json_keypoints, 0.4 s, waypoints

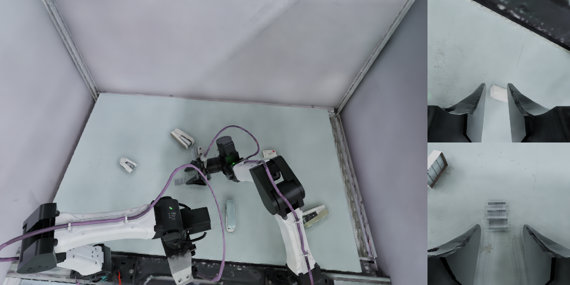R 340 83 33, -22 95 -21, 97 23 1, 49. L 91 83 116, -11 -3 -99, -47 88 3, 24. Camera -84 -28 938, 54 2 -84, 7 -100 2
{"right": {"points": [366.9, -31.4, 58.6, 306.4, 74.7, 32.6, 373.9, 90.7, 33.4]}, "left": {"points": [104.7, 86.7, 235.0, 81.3, 102.6, 116.3, 101.7, 63.9, 115.2]}}

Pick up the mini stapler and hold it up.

{"right": {"points": [366.8, -31.5, 58.7, 306.2, 74.7, 32.7, 374.1, 90.7, 33.4]}, "left": {"points": [109.2, 136.4, 230.9, 92.3, 145.1, 110.4, 130.3, 123.2, 111.5]}}
